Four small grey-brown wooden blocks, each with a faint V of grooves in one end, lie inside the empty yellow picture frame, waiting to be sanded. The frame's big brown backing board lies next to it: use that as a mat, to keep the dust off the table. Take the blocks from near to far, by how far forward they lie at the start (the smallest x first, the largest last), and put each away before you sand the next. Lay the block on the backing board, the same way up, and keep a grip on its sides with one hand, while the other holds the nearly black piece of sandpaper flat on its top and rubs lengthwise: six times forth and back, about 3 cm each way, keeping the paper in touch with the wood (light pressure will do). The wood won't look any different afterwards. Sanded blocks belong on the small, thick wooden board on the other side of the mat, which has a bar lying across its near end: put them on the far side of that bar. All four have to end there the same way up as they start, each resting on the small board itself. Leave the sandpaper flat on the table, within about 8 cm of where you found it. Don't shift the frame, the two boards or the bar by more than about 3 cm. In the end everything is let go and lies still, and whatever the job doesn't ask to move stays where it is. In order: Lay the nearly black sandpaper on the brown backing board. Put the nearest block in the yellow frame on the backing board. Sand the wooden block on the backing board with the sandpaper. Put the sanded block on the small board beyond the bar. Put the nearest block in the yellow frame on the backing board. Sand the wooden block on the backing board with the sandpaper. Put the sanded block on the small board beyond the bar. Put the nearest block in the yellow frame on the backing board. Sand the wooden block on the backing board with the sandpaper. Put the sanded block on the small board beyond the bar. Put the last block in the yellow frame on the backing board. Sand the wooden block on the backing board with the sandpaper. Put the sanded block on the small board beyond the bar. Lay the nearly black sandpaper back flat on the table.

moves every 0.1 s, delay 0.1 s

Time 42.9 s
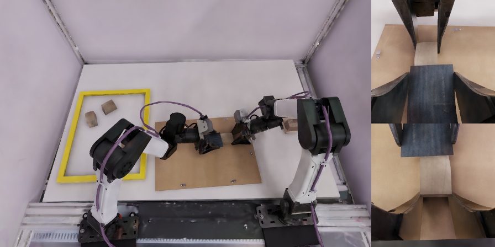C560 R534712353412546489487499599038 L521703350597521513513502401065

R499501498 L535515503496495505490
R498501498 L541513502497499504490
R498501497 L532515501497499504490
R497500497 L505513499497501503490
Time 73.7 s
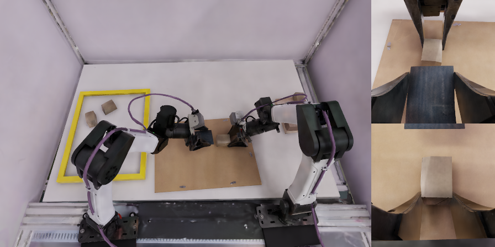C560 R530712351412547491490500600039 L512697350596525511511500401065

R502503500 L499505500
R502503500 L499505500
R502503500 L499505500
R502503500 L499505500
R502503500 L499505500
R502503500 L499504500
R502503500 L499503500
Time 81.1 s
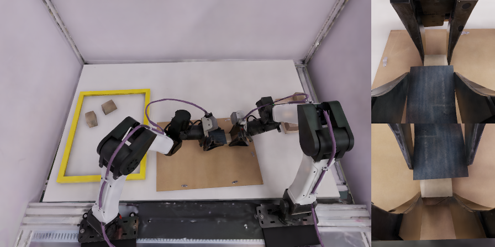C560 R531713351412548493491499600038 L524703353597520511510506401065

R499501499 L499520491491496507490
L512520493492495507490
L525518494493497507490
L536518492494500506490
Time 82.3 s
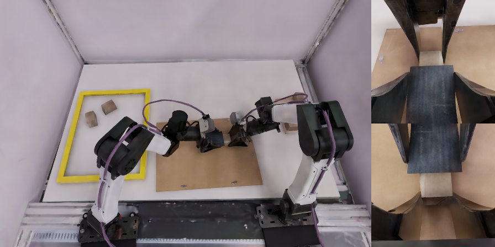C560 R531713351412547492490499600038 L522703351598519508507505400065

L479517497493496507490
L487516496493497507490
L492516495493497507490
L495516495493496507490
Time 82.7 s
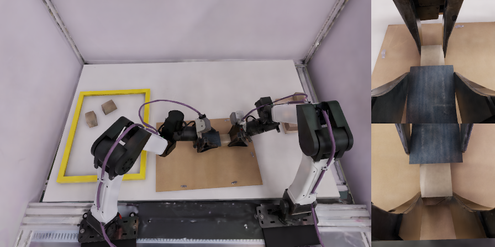C560 R531713351412547492490499600038 L520703351598520509508505400065

L498516495493496507490
L499516495493496507490
L497516496494496507490
L497515496494496507490
L497515496494496507490
L497514496494496507490
L500500500500500500490
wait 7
L499495499496499505490
L498489496492499509490
L491484499493500507490
L484479501497501504490
R500484499498500500490 L473491504
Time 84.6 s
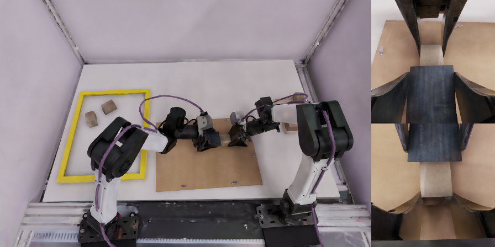C560 R531713351412547492490499600038 L519702351597525508508499400065

R499466498496501500490 L464504506503501499490
R498452502498501500490 L469520503503501499490
R496439509502502502490 L479532497502501500490
R497432519505507505490 L493531493501503500490
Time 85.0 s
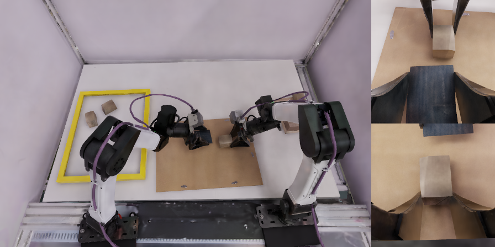C560 R533711350415552490492505600038 L510704354596527511512498401065

R500430525506513508490 L498531490499504501490
R513429529505524509490 L498518490500504500518
R524427532504534509490 L498509491500503500518
R537428539507540509490 L497509490499502501517
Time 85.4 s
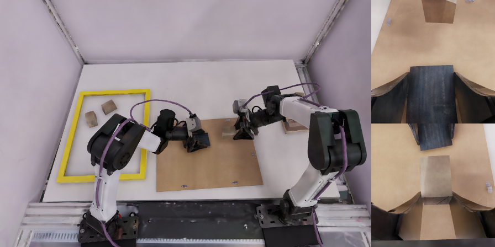C560 R536699354417556502507506600038 L509711354596526511511499401072

R543432541509542509490 L497509491
R549444546510541509490 L496497490497502502500
R554455549510540508490 L495485489496502502500
R558463550510540507490 L486477491493495504500
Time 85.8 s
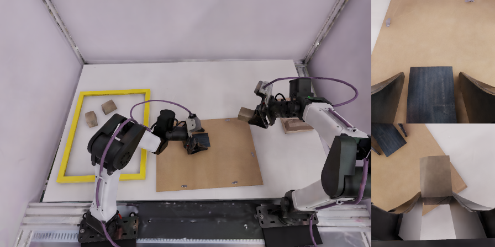C560 R553686365427556540550503587038 L509711354596526510511499401082

R560466550511540506490 L477470494490487506500
R562464552513539504490 L462463498490479506500
R564462554514539503490 L451460501490473507500
R565461555514539502490 L435469507489470507500
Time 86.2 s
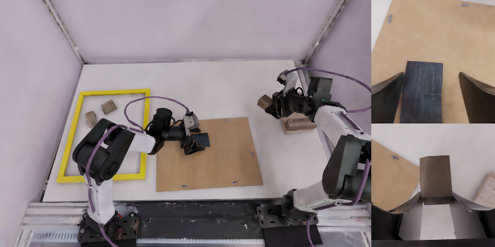C560 R573685377452557567583503556038 L504703351593532517520493402082

R566460556515539501490 L427478512488469508500
R555456555518532500490 L423491515487469508500
R544452554522524498490 L422501514486469508500
R529470544521514498490 L423504512486469508500
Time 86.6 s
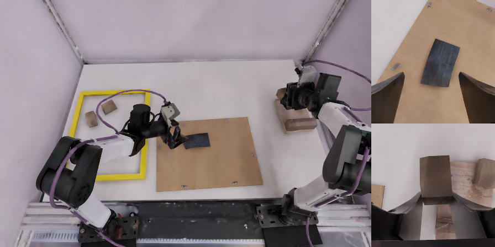C560 R591688387483559579598502519038 L483694356583538541548488413082

R520490535519506498490 L424503512486469508500
R510507524514500500490 L424498514488469508500
R503520513509497501490 L424493517489469507500
R498506511510496501490 L423491518490469507500
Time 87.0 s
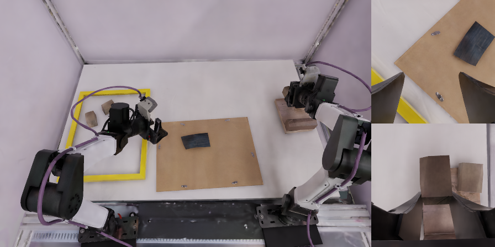C560 R598695392495558582600500506038 L461695361564550558573483434082

R496485515513495500490 L423488520491469507500
R497468519516494499490 L423491518490469507500
R497462522517494499490 L423496516489469508500
R496464520515494499490 L423497515488468508500
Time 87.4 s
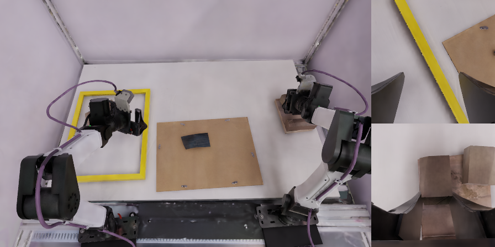C560 R598703390495560580600501505038 L435694368538561570592484464082

R496466518514494499490 L423500515488468508500
R496468517513494500490 L422501513487468507500
R495470515512494500490 L421500512488468507500
R496473512510495500490 L420498513489468507500
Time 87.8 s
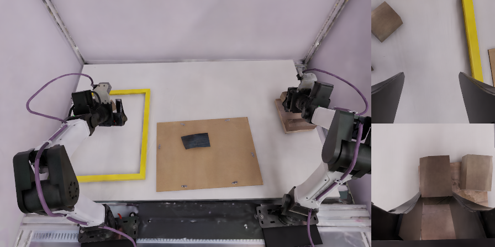C560 R598700393494555583600500507038 L412694373512570570599488495082

R497478509507496500490 L420497514490468508500
R498484506505498499490 L424504514491468508490
R500492504 L428511513492467508490
L444517509493474506483
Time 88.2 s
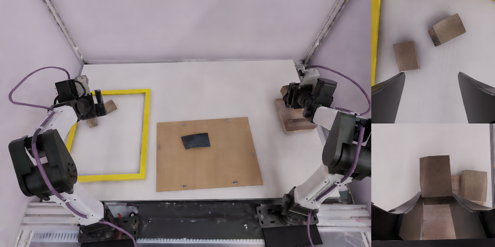C560 R597694395491549587599500510038 L392695379490575565598495521076

R501503499 L458518507494480504490
R500503499 L474509504497487503493
R500504499 L484499503499492503500
R501503499 L489492501501495502500
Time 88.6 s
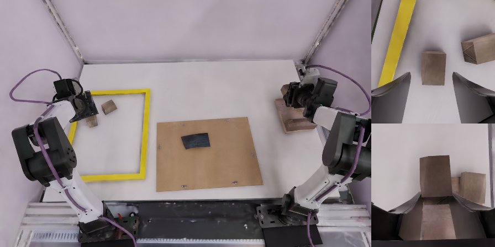C560 R597694395491549587599500510038 L382702381477579556593500538063

R500504499 L491490502502496502500
R500503499 L492490501502496502500
R500503499 L492491501502497502500
R501503499 L493491501501497501500
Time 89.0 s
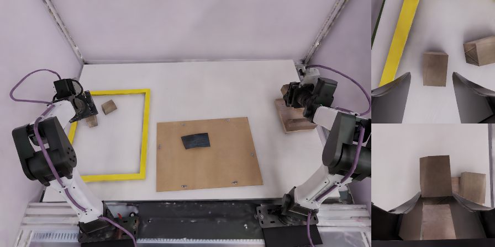C560 R597694395491549587599500510038 L381702381476579556592501539063

R502503499 L494492501
R501503499 L496493501
R501503499 L499497499
R500503499 L501500498
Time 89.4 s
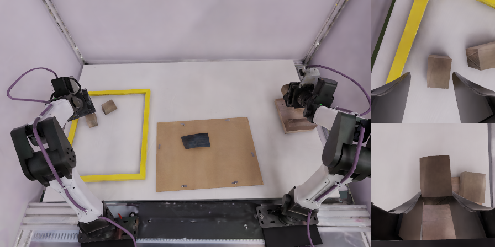C560 R598694395492549587599499510038 L379700382474578556591501541063

R501503499 L502499499
R500502499
R500502500
hold
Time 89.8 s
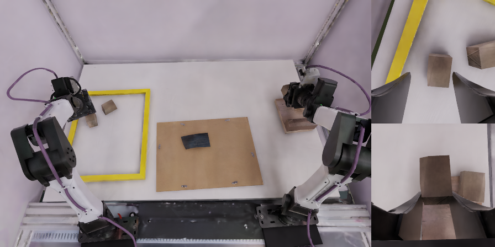C560 R598694395492549587600499510038 L380701381474579555591501542063

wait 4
R499505503501502501490 L510497500503506501500
R498508506503504501490 L519495500505512502500
R498518506503504500490 L518510500504511502500
R497526504503502500490 L516526503503510501500
R494535499 L513539502500508500500
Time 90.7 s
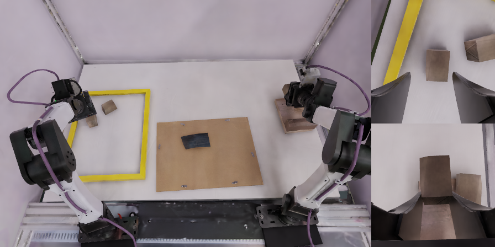C560 R599695397495547588600498507038 L382700380475577558592501538063

R492540495499500502490 L511548497497506499500
R492537493498500503490 L509542497496505498500
R492531493498500503490 L508533498497505499500
R492521493499500502518 L507521501499505499490
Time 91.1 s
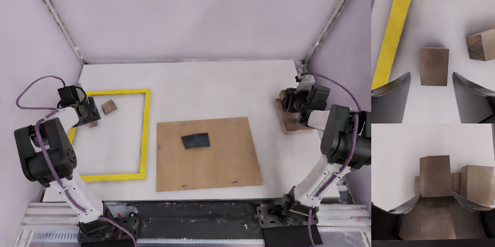C560 R599705397495549587600498507038 L383708379476578558593501536063

R492514494499500502518 L507515502499504499490
R492510494499500502518 L507516500498504499492
R492510494 L507517499498504499500
R492510494 L507516499498504499500
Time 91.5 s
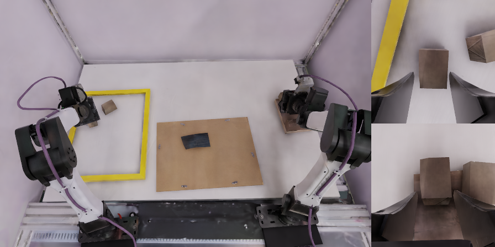C560 R599707397495549587600498507055 L383709379477578558593501536053

R492510494 L506513498498503499500
R493510494 L504506499
R495508495 L501500501500501500491
R497506497 L500498501501500500491
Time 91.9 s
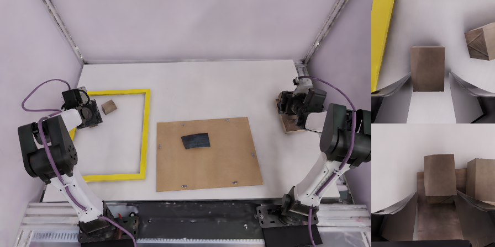C560 R598708396495548587600499507055 L385713379479579557595501533051

R498506497 L499498500500500500493
R498506497
R499506496
R499506496
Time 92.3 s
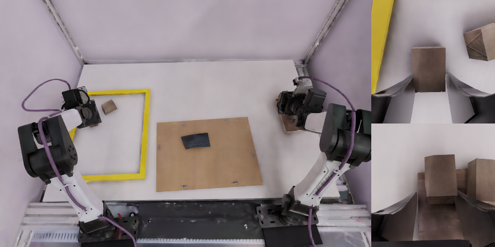C560 R598708396495548588600499506055 L385713379480579558595501532044

R499494490496499501500 L499499500500500500460
R499483483494499502500 L499499499500499500460
R498467482495497502500 L499499499500499500463
R498451484498496501500 L499499499500499500463
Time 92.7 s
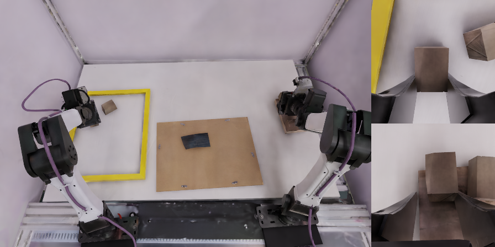C560 R597708394494551586600501506055 L385713379480579558595501532039

R493441492503486500500 L500482498499500500463
R488436500507477500500 L500465497
R481436499511466500500 L506453497499503500490
R475437494513459501500 L510442500502506501490
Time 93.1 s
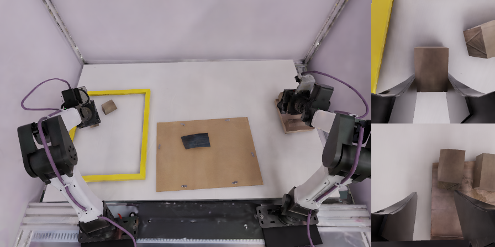C560 R593699390483554583598505517055 L385711378480581556595501532038

R461453474513455501500 L528445498504514501490
R450465460513453502500 L545455493503521500490
R442474450513452502500 L563469488502526500490
R437482444513451504500 L572480484501527500490
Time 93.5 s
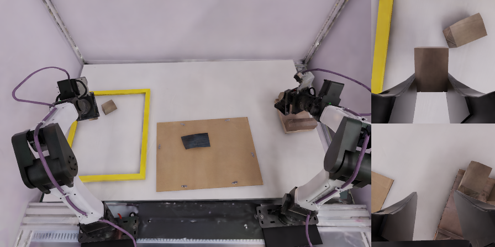C560 R584691384452549573586507551055 L392697379486578561598501521038

R441489446512453504500 L575491481500527500490
R446493450512454505500 L575495483501527500490
R450497455512457505508 L573496484501527500490
R454499461512460506508 L573497484502527500490
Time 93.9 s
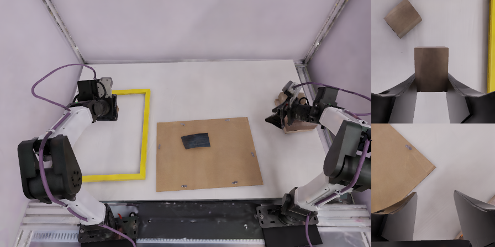C560 R569693369426544550558506581056 L416694374504578562600501493038

R461501467511464506512 L573495484502527500490
R465501469511467507507 L573495483502527499490
R470501477509472507510 L572495485502528499490
R473502482507477508506 L572497486502527499490
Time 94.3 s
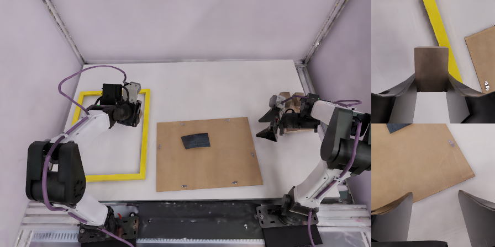C560 R559700358412542522526505596069 L439695370521579558594501465038

R481494491506486508500 L572498485501528499490
R488486499507492507500 L573499485501528499490
R495480504507497506500 L574500486500528499490
R496478508506499506500 L574500487500528499490
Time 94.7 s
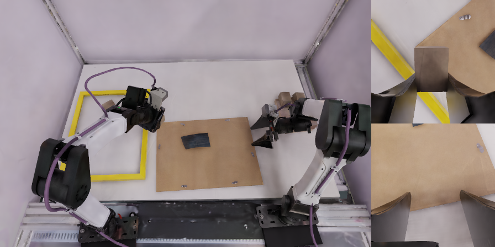C560 R554705353409540507510505599073 L462695365537578550580501440038

R497479508505500506500 L574499487499528499490
R497480508504501506500 L574499485499528499490
R497483506503501505500 L573500484499528499490
R497488503502502504500 L573501483499528500490
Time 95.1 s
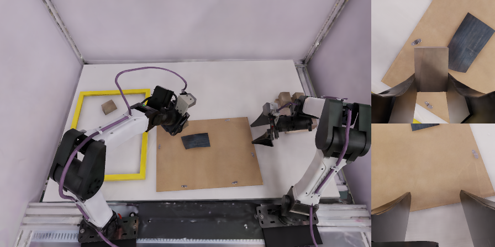C560 R554702355408538508509501600073 L485696361550578538560501420038

R499492501501501503500 L573504482499528500490
R500494501 L572507482499529500490
R501496501 L571514481499529499490
R502498501 L568519480498530499490
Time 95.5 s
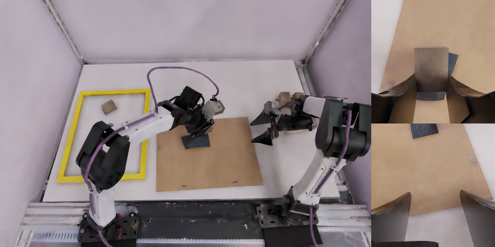C560 R553700355406534508509501600073 L508698357558578523535501406038

R502499501 L561521484498526499490
L554520488499522499490
L537517492500514498490
L523515495500509498490
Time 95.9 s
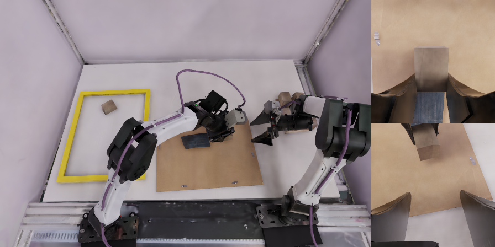C560 R553700355406534508509501600073 L528705354562578508512501401038

L508518494499505499490
L503520495498503500490
L503516496498502499521
L502513495498502500521
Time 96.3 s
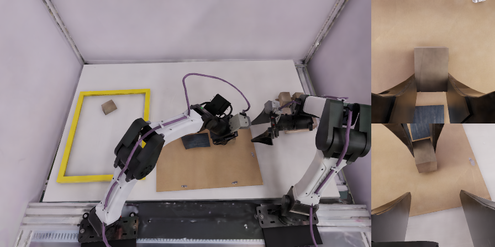C560 R553699355406534509509500600073 L530710353562578505507501400038

L502510495498502499520
L502507495
L502507495
L501507495
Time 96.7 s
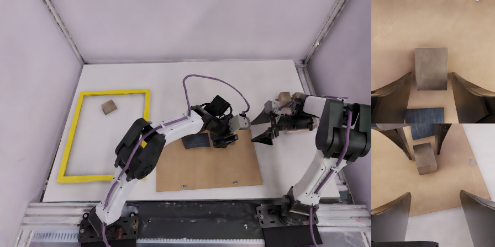C560 R553699355406534509509500600073 L530711353562578505507501400058

L502505496
L501505497
L501504498
L502479505503501485500
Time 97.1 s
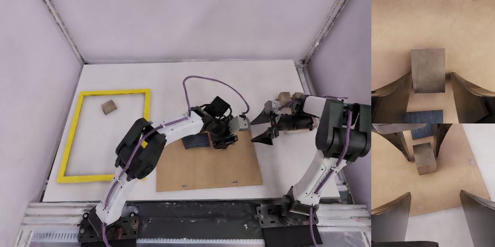C560 R553699355406534509509500600073 L530712352563578503506500400058

L504455511507502470500
L488446508507503461507
L475437509508502456507
L469439513509500456517
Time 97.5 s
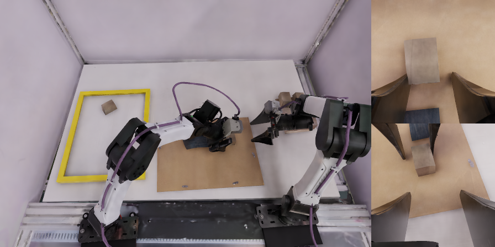C560 R553699355406534509509500600073 L527711349576565501503499400062

L470443515510500457512
L472463513507498466517
L469483509503497475509
L481484508502497484507
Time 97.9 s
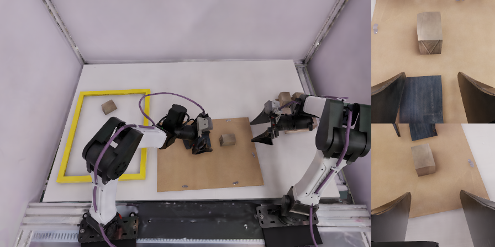C560 R553699355406534509509500600073 L513708350592538506507498400081

L493481508503499489500
L502481508503499493500
L503486506502499495500
L501490505500499497500
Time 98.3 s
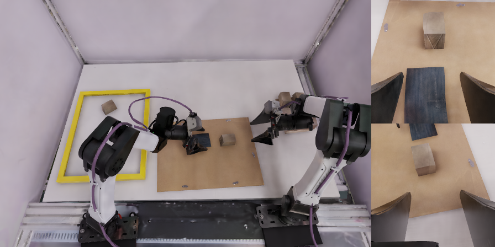C560 R553700355407534509509500600073 L509705351596528508508500400085

L500493504
L500495503
L500496503
L500496503
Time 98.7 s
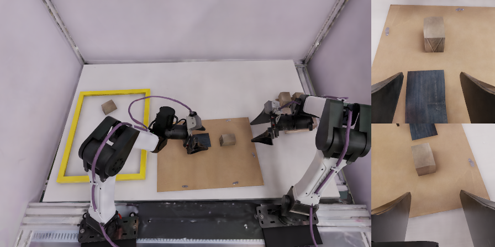C560 R553700355407534509509500600073 L510704351596526507508499400085

L500497503
L500497503
L500497503
L500497503
L500497503
L500497503
L500497503
L500498502
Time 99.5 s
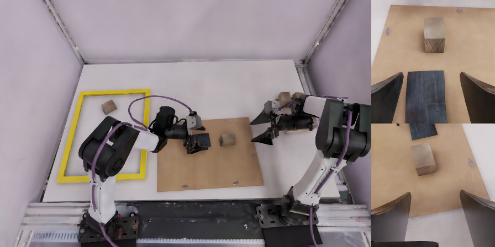C560 R553700355407535509509500600073 L510704352596526508508499400085

hold
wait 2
R492509499500496495500 L500504504502497499500
R485517499501492491500 L501508507503495499500
R475523497500487488500 L500514507503495499500
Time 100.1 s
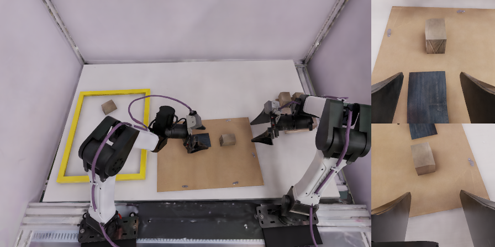C560 R552701355407537507507498600073 L510703353597524509509501400085

R469524495499485489500 L499522505501496500500
R471523494498487490500 L498528501498497502500
R482519497498492493500 L497525499497497502500
R486517500498496495500 L496524499497497502500
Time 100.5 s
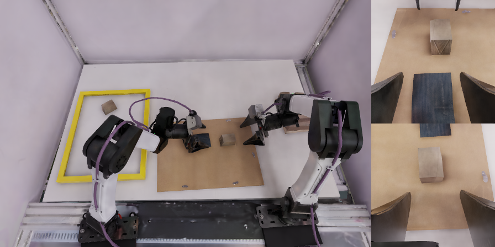C560 R544705354411545495492496600073 L511705354597523510510502401085

R487516501497498497500 L497524499498497502500
R485515500497498498500 L496528498497497503500
R486514498496499499500 L495527497496497503500
R489514495495499500494 L496521497497497503500
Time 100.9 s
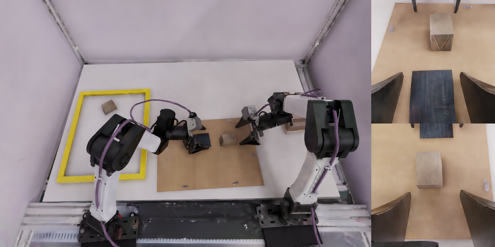C560 R540707355412548493489494599073 L511709354597524510510502401085

R491515493494500500494 L496516498498497502500
R490516489494499500495 L496514498498498502500
R489516487493499500500 L496515498498498502500
R489515487493499500500 L496515497497498502500
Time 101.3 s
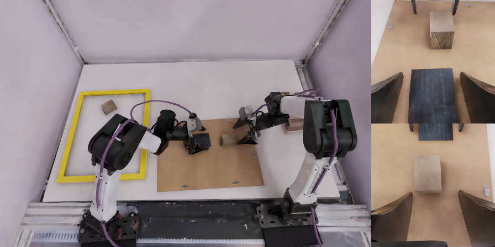C560 R538708354413548492488495599068 L511710354597524510510502401085

R491513490494500500500 L496514497497498502500
R494512492494500500500 L497510497498498502500
R495510493495500500500 L497508498498498502500
R496509493495500500500 L497508498498499502500
